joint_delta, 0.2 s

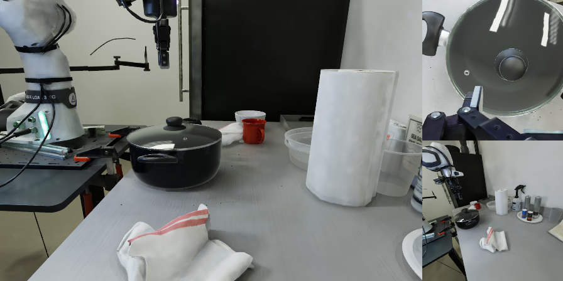R joints 0 -31 -14 -159 -8 130 -22, 343 -69 281, 0 3 -100, -27 96 3, 88. Camera 504 -753 308, -6 95 -29, 100 7 0

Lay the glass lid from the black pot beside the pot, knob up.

R511606510486501622525500
